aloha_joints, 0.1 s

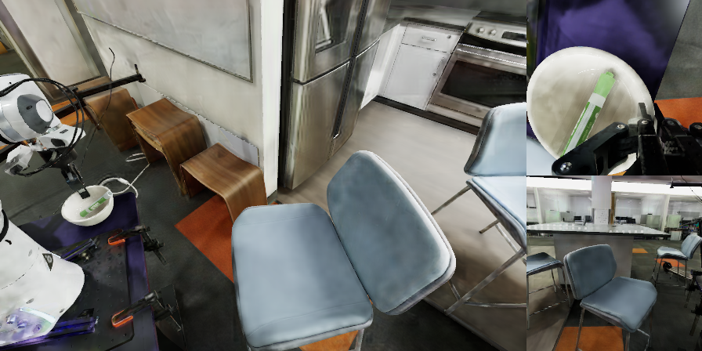R joints 48 4 27 -163 -15 154 75, 72 289 270, 1 -22 -98, -22 95 -22, 7. Camera 349 -415 849, 30 64 -71, 90 -44 -2
[0.843, 0.062, 0.476, -2.852, -0.254, 2.683, 1.317, 0.08]

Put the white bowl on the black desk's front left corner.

[0.836, 0.094, 0.459, -2.848, -0.282, 2.710, 1.341, 0.00]
